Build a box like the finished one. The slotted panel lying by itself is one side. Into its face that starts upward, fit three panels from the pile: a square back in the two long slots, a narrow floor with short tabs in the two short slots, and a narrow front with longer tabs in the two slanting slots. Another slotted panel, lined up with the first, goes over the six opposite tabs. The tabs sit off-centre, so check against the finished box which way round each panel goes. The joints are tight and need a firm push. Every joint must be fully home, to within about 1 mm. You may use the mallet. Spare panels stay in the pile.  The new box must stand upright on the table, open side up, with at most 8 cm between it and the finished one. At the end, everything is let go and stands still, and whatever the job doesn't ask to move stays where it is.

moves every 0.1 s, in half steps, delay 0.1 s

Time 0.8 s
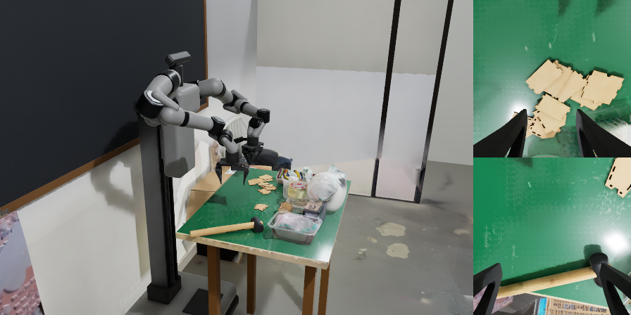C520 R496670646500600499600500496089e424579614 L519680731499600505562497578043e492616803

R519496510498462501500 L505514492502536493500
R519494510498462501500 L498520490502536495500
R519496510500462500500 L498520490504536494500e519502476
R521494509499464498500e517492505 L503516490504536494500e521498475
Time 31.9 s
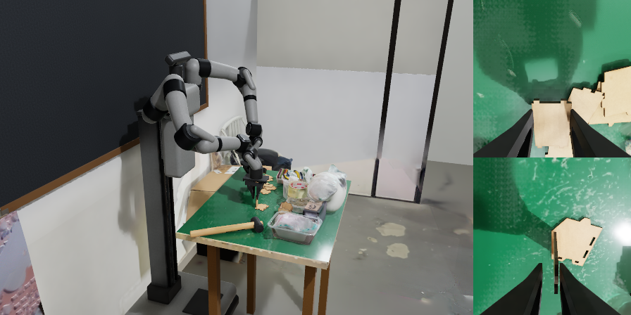C520 R520695663499600498595500470015e455612624 L522701733512599504590488543032e506581776

R506490498 L503468484492494495490
R506488498 L505474479488494491504
R504488499 L505478473484490487500
R504486499 L502482471484490487490
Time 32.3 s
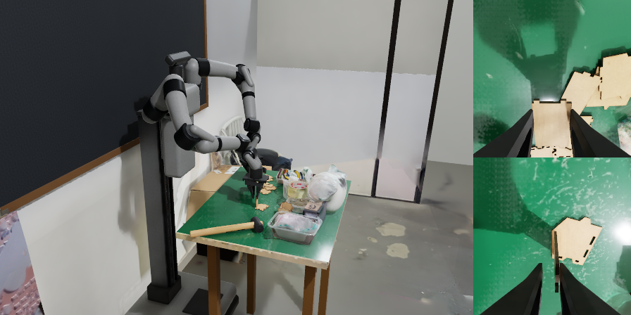C520 R520694663500600498595500470015e455611624 L522697729517599499587486547032e504578778

R504488499 L502486482490492491490
R504482499 L502488482490492489490
R504476499 L502488476484490487504
R502470499 L498486471483490487500
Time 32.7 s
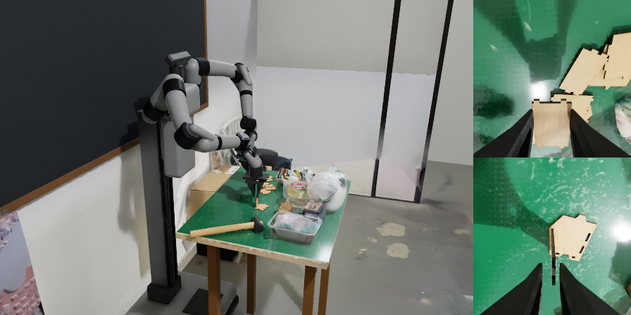C520 R521692663501600497595498470015e455610623 L522694725525596492583483553032e502577781

R501476497 L501490480488492490490
R501476502501502504511 L499492481490492491490
R500472506501502504511 L499492479488490490490
R503466509503500503507 L497490474485490488504
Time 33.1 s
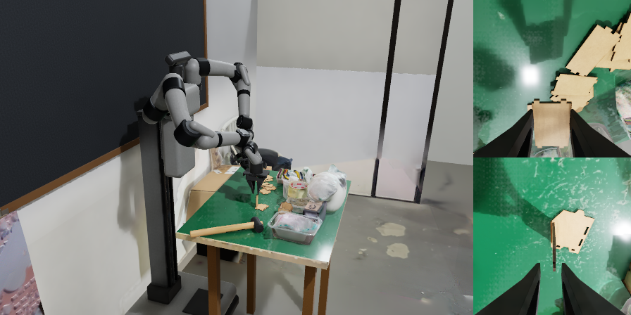C520 R521688663499600497595500469022e455607623 L522691720534593485578481559032e501577783

R505466509 L497494480488492490500
R506470511501500504500 L498494482488492490490
R504472518503502508500 L499492479488492490490
R506470521503502508500 L497490480488492490490
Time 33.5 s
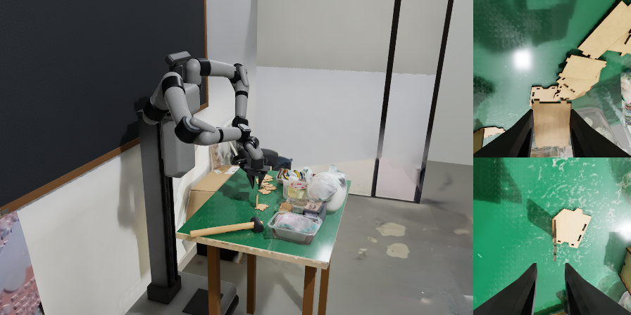C520 R521683664497600499595503469025e456604623 L522689715542588479573480565032e501579785

R508470521503502508500 L499490479488492490504e498518511
R509476512502502506500 L498494484489494493500e498518511
R507476514502502506500 L500494483489494493490
R504476518503502508500 L503490480488492490490
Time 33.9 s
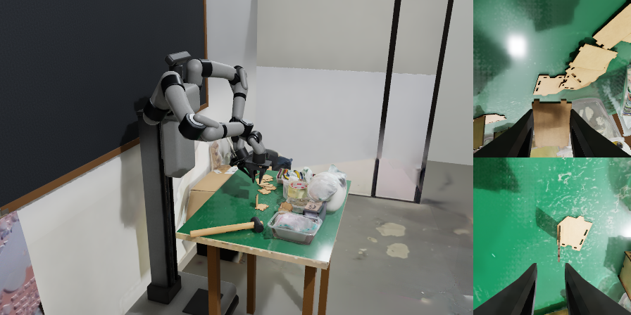C520 R521678668492600501595508468025e459602625 L521688712548584475569481569032e500582787

R508472521505502507500 L500490477488492490490
R509472520505502507500 L497494480488494491504
R506474517503502508500 L496494482491494493500
R507474519503502509500 L494492479488494491490
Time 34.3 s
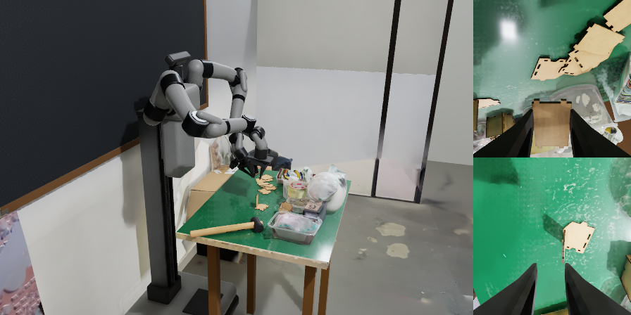C520 R522674672487599504594514468025e462600627 L523686709556578472564481574032e501584787

R508474521503502509500 L495490474488494491490
R509472520503502508500 L493494475488494491490
R506472521503502508500e520466518 L493492475486494490504
R507472519503502508500e520464518 L491494476486494492500
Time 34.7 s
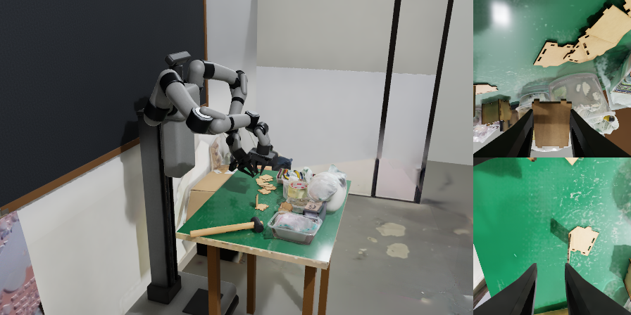C520 R523670676480598507592521467025e466597629 L523684705563571469559482579032e502587786

R513472517501500504500 L493492475488494491490
R509474520503500508500 L495490470486494490490
R503476525506502511500 L495490470485492488490e505538492
R506476521503500508500 L494494477488492490504e505536492
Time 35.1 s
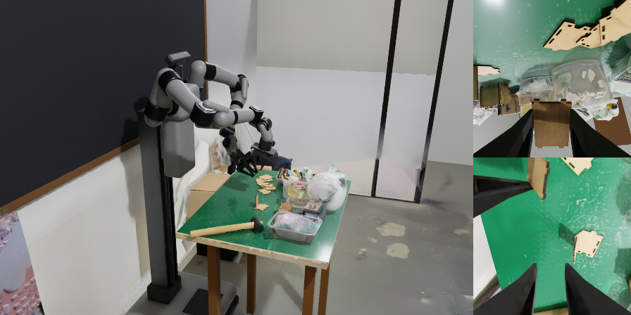C520 R524665679475596508590526466025e469592633 L522682700570563466554485583032e503592785

R504484518502500506500e513468519 L497494475486492490500
R502490512e510468516 L500490472485492488490
R507494506 L500492477488492490490
R507494506500500500500 L498492477488494490490
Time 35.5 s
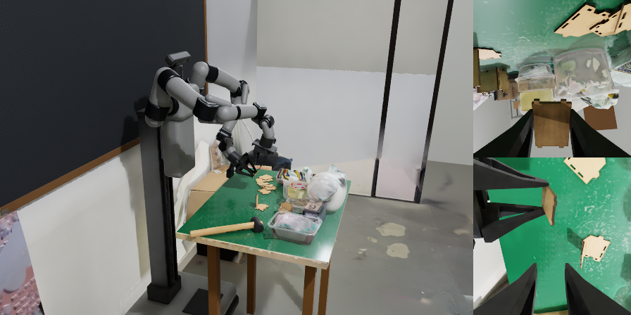C520 R524663682471595511589531466025e471588636 L521680696576554465548488587032e504599783

R504498505 L501494480490496491504e511510472
R501500502 L500496483491496493500e514506467
R501502502e502486506 L499494481491496493490
R499504503e502484506 L504490482491496493490
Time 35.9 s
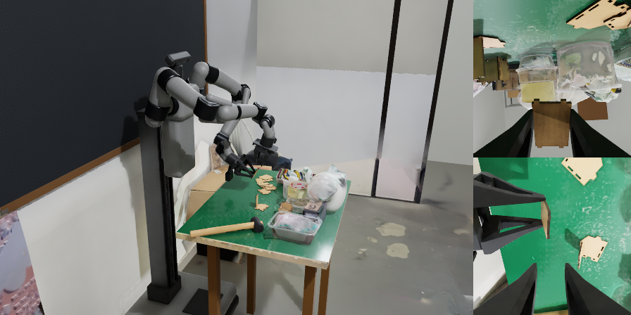C520 R524663683471595511589531465025e472588636 L521679692581547465544491589032e506603778

R504502500 L503494484492496495490
R505498502 L501496485492496495490
R503500501 L501494485493496494490e509504471
R503502501 L501494487493496494490e510500469
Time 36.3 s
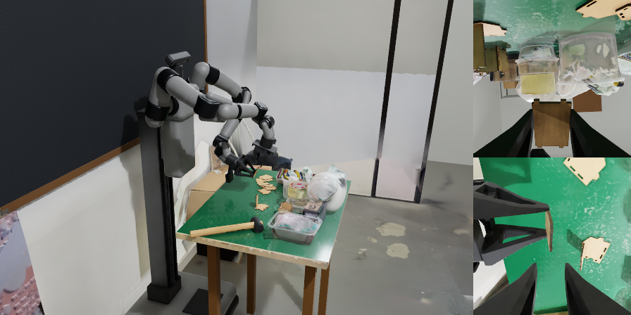C520 R524664683471595511588531465025e472586637 L521677690584542465541494591032e506605776

L501494485494498496490
R501502502 L504494488494498496490
R501504502 L502494489493498494490
R499506503 L502496489493498494490
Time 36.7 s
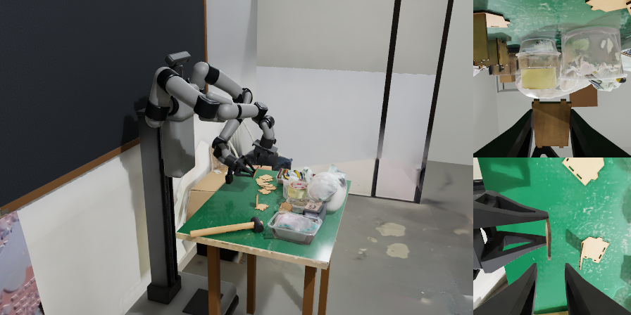C520 R524664683471595510589531465025e472586637 L521676688586538465539495592032e507606772

R499506503 L500496487494496496490
R499506503 L501494487492496496490e506506475
R499504503 L503494484492498495490e506504475
R499504503 L500496487493498494490
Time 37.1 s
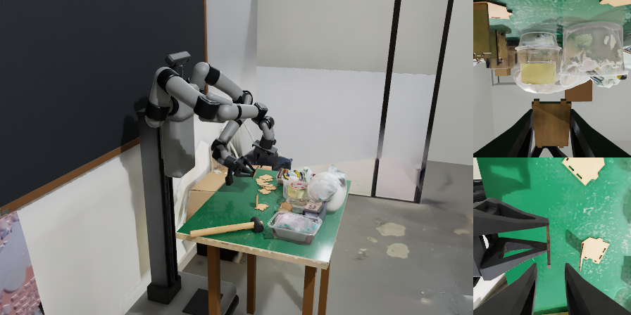C520 R524665683471595510589531465025e472587637 L520676686588534466537498593032e508609769

R499504503 L502496489494498496490
R501504502 L500498494
L502498495498500501504
L503498497
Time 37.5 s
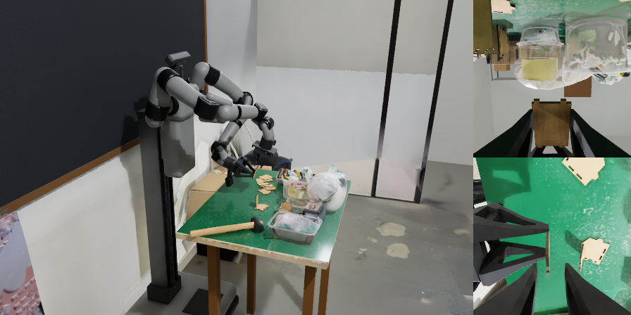C520 R524665683471595510589531465025e472587637 L520675685589531466536499593032e508609767

L503498497500500500490
L503498497
L503500497
hold
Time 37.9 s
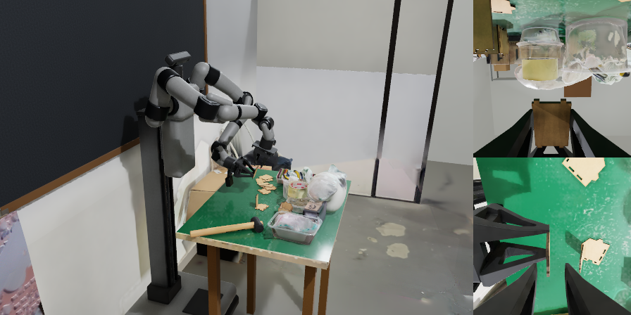C520 R524665683471595510589531466025e472587637 L520675685589532466536499593032e508609767

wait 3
R497502499
R493504498502498499500
R491510499
R491512499
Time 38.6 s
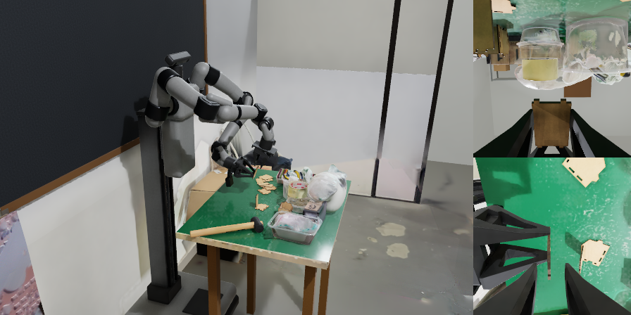C520 R523666683472595511589530466025e472588637 L521675685589532466536499593032e508609767

R493512498
R496506500
R496506500 L500500500500500500504
R496508500
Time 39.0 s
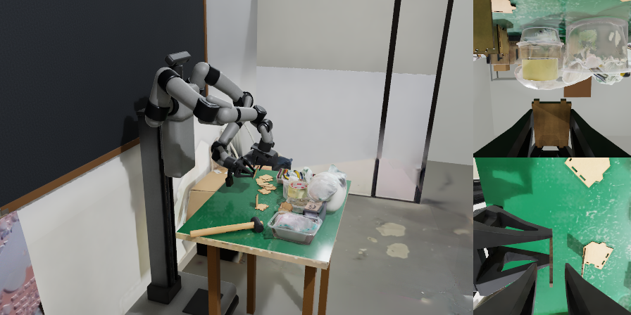C520 R522668683471595511589531467025e471589636 L521675685589532466536499593032e508609767

R496508500 L500500500500500500490
R497504499
hold
R501500497500500500475
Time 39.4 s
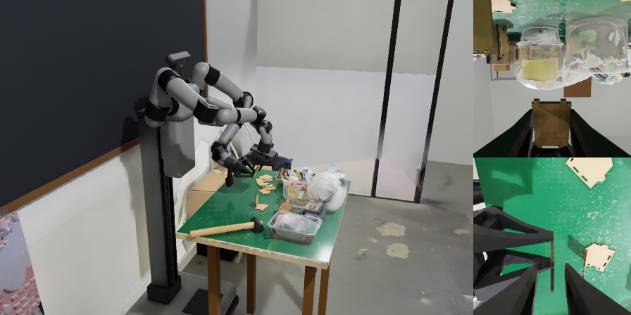C520 R522669683471595511589531467025e471590636 L521675685589532466536499593032e508609767

R500500500500500500475
R499500498500500500488
hold
hold
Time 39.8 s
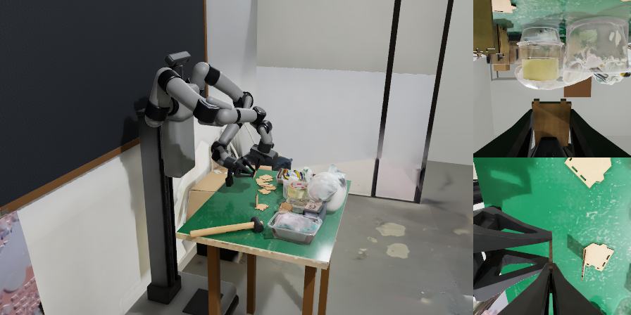C520 R522669683472595511589531467002e471590636 L521675685589532466536499593032e508609767

L500500500500500500504
L500500500500500500490
L500500500500500500493
L500500500500500500493
L501500502500500500493
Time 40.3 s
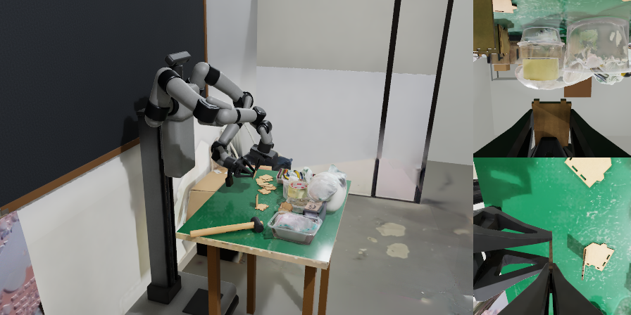C520 R522669683472595511589531467002e471590636 L520675685589532466536499593032e508609767

L501500502500500500517
L498500501499500498517
L497498499499500498512
L498502501
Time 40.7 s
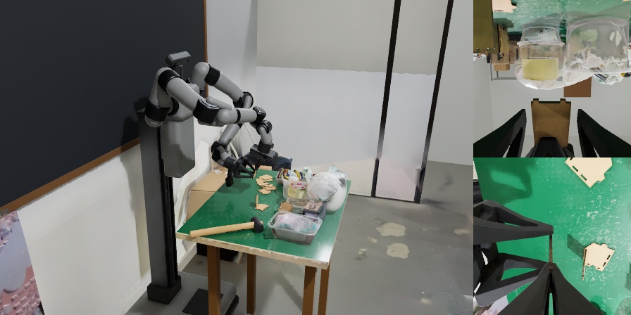C520 R522669683471595511589531467002e471590636 L521675685589531466536499593046e508609767

hold
hold
hold
hold
hold
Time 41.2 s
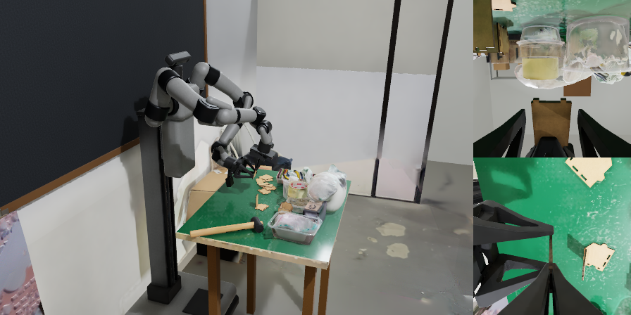C520 R522669683471595511589531467002e471590636 L521675685589531466536499593046e508609766

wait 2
R504500499 L494498502
R508502497 L489496504
R510502492499494498499 L482492509499500503500
R512504485500488496499 L480488509497498503500
R509504484500488496499 L478488510
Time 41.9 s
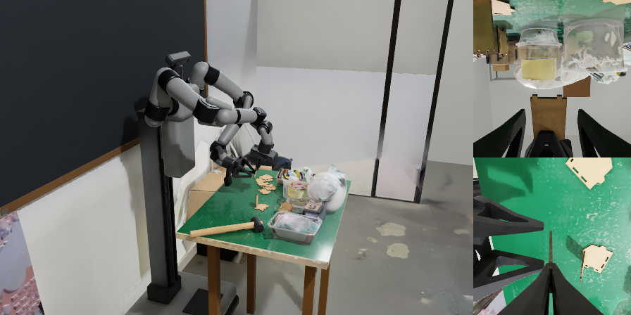C520 R522670683471595511591531471002e471590636 L518675687589532467535499594046e509608765

R508502476499484496499 L485492512497496510521
R505502473498478494499 L494494519497492514521e493500532
R506500475500480494499 L498500522497490516512e489508545
R504500475500482494499 L505510530499488515500
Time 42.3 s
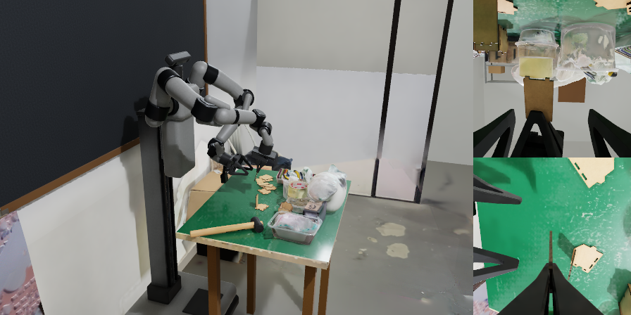C520 R523671680473596509594528483002e469588634 L516673689588536470531503595066e509606766

R501500480500480494499 L505512530500490517500
R499500481500478494499 L510510528496488518500
R501498480498484494499 L510506522495490517500
R503498480498484494499 L512504521497490516500
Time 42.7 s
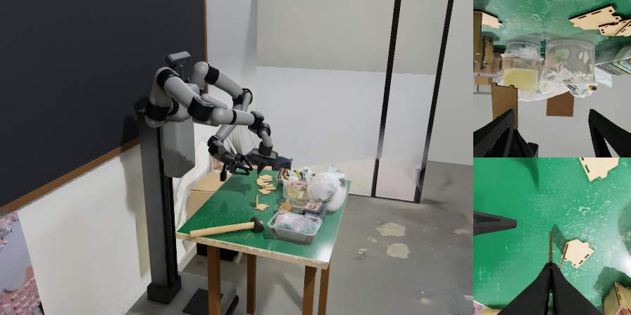C520 R523671677476597506597524497002e466587631 L517676695585546476524507597066e507606772

R503498480500480494499 L511504524497488516500e490494536
R502500478500478494499 L516504526495486517500e487494539
R501500480500484496499 L509510524497490516500
R502500482500484494499 L506512528500490517500
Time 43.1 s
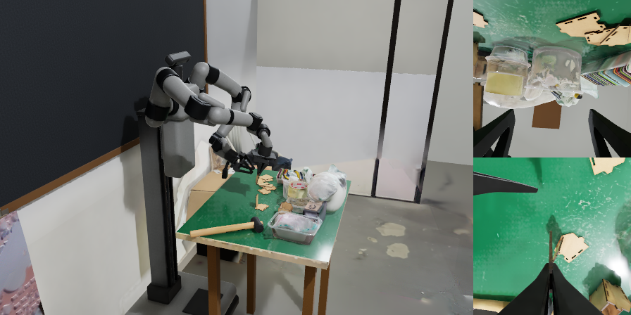C520 R524671673478598503597521510002e464585629 L519677699582554481515511598066e506604777

R502500482500482494499 L507508525498488518500
R503500480500480494499 L512504526496488518500
R506500481500482494499 L511504524495488517500
R506500481499482492499 L513504525495488517500
